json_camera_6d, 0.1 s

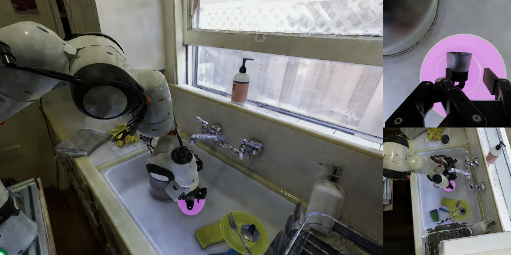R 3 329 847, 10 70 70, 99 -4 -10, 51. Camera 559, 1 -88 -47
{"arm": {"position": [0.003, 0.329, 0.847], "rotation": [0.037, -0.710, 0.703, 0.994, -0.044, -0.097], "gripper": 0.051}}

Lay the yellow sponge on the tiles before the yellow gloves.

{"arm": {"position": [-0.005, 0.311, 0.799], "rotation": [-0.231, -0.674, 0.702, 0.973, -0.180, 0.147], "gripper": 0.057}}
